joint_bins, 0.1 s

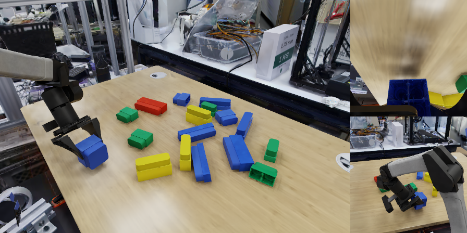R joints 47 113 85 -79 27 -56, 273 132 69, 15 -49 -86, 96 29 0, 60. Camera 224 -397 468, 45 71 -54, 83 -55 -4

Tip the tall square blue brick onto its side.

128 129 126 130 129 128 158
